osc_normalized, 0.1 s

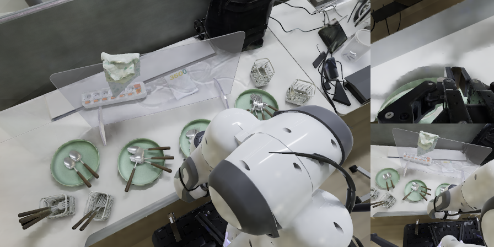R 303 24 49, 0 0 -100, 42 91 0, 15. Camera 138 173 1039, 34 -17 -92, -45 -89 0

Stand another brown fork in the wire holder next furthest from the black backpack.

[0.001, 0.001, 0.005, 0.000, 0.000, 0.000, 1.00]
